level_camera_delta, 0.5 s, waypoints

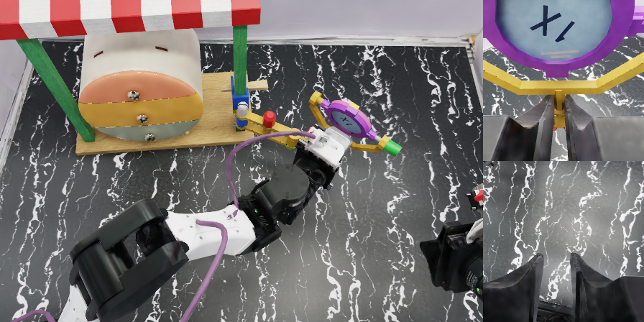R 294 619 172, -15 58 80, 99 1 17, 29. L 178 698 384, 62 -2 78, 78 4 -62, 11. Camera 853, 0 90 44, 100 0 0

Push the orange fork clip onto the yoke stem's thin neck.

R500500500500500500499 L494498513503493501489
